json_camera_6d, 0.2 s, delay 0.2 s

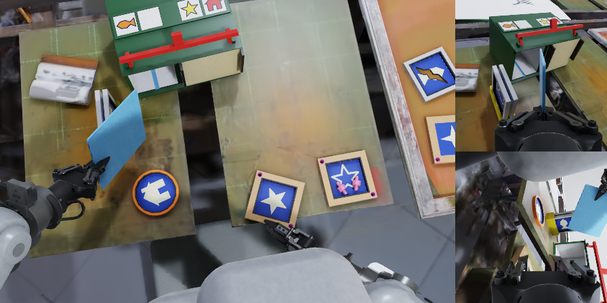R 95 170 1083, -79 -45 42, -16 -51 -84, 36. L -248 15 971, 39 -45 80, 92 24 -31, 4. Camera 1153, 0 -24 -97
{"right": {"position": [0.095, 0.170, 1.083], "rotation": [-0.598, 0.730, -0.332, -0.159, -0.514, -0.843], "gripper": 0.036}, "left": {"position": [-0.248, 0.015, 0.971], "rotation": [0.054, -0.857, -0.512, 0.920, 0.242, -0.308], "gripper": 0.004}}

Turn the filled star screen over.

{"right": {"position": [0.143, 0.206, 1.109], "rotation": [-0.824, 0.542, -0.163, -0.042, -0.345, -0.938], "gripper": 0.037}, "left": {"position": [-0.195, -0.034, 1.027], "rotation": [0.132, -0.656, -0.743, 0.940, 0.322, -0.117], "gripper": 0.000}}
